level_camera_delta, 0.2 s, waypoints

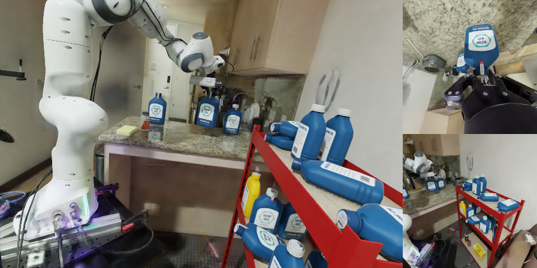R 72 78 1139, 30 71 63, -91 1 42, 37. Camera 342, 4 27 96, 99 -15 0

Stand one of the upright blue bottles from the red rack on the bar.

R480510560501489501463
